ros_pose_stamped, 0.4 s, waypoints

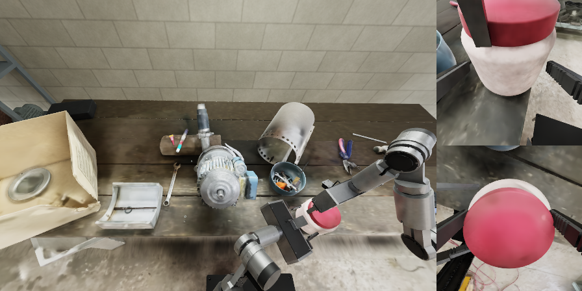R 369 -160 116, -1 1 -100, 34 -94 -1, 90. L 333 -116 77, 28 -82 -50, -95 -32 0, 88. Camera 204 208 701, 59 -2 -81, -1 -100 2
right_pose: {position: {x: 0.3690, y: -0.1604, z: 0.1163}, orientation: {x: -0.985, y: -0.171, z: 0.002, w: 0.004}}
right_gripper: {position: 0.0899}
left_pose: {position: {x: 0.3332, y: -0.1159, z: 0.0773}, orientation: {x: 0.704, y: -0.505, z: 0.407, w: 0.289}}
left_gripper: {position: 0.0885}

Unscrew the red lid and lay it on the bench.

right_pose: {position: {x: 0.3690, y: -0.1606, z: 0.1163}, orientation: {x: -0.985, y: -0.171, z: 0.002, w: 0.004}}
right_gripper: {position: 0.0595}
left_pose: {position: {x: 0.3340, y: -0.1205, z: 0.0773}, orientation: {x: 0.704, y: -0.505, z: 0.407, w: 0.289}}
left_gripper: {position: 0.0883}
